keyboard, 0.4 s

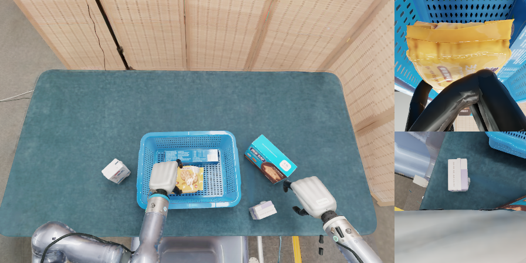R 306 705 59, -32 94 -12, -34 1 94, 46, tips -20 92 120, -34 130 136, -34 78 85, -46 79 69, -62 78 62. L -44 762 131, 64 77 1, -2 0 100, 68, tips 24 85 127, 39 141 134, 37 79 83, 48 81 66, 63 82 57. Camera 856, 2 93 38, 100 -2 0

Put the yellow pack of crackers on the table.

R> z7 L> a9 r27 w8 i1 e2 l1 x7
